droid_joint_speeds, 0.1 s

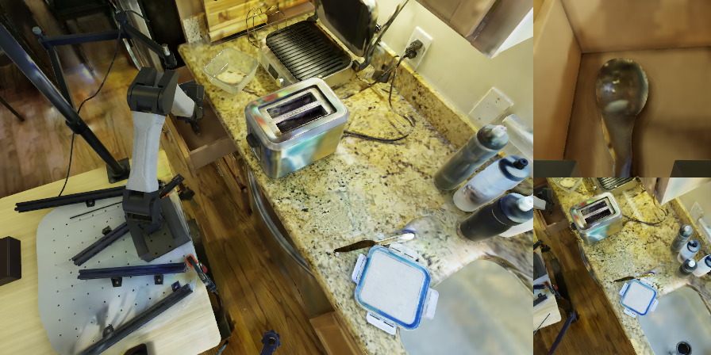R joints 52 147 76 23 -31 -24, 258 440 -139, -4 78 -63, 100 -1 -7, 20. Camera 156 -398 826, 22 40 -89, 88 -48 0

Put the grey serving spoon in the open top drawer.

[0.00, 0.00, 0.00, 0.00, 0.00, 0.00, 1.00]
